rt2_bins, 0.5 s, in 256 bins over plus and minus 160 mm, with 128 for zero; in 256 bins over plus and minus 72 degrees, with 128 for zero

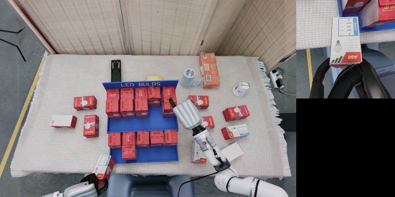R 461 -140 202, 39 31 -87, 62 61 49, 91, tips -39 76 133, -46 154 136, -41 83 78, -53 81 63, -67 76 50. L 177 208 131, 20 -22 -96, -9 -97 20, 56, tips 31 85 127, 50 130 142, 41 79 82, 51 81 63, 66 81 50. Camera 217 -2 872, 40 0 -92, -1 -100 0

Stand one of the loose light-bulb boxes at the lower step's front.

0 146 30 98 102 136 97 36 128 128 128 128 128 128 128 128 128 128 128 128 128 128 128 124 67 140 123 174 114 164 128 128 128 128 128 128 128 128 128 128 128 128 128 128 128
